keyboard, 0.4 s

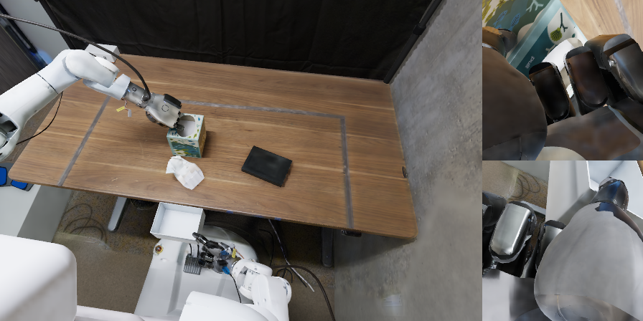R -154 915 217, -91 1 41, -1 -100 0, 71, tips -28 -129 243, -28 -216 242, -3 -143 149, 20 -139 146, 38 -146 136. L -243 759 582, 2 95 31, 100 1 -9, 13, tips -17 149 236, -19 170 236, -4 148 150, 15 150 144, 34 154 132. Camera 876, 0 87 50, 100 0 0

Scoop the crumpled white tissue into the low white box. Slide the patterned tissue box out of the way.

R> d1 f1 x44 L> d12 f1 s4 e3 x13
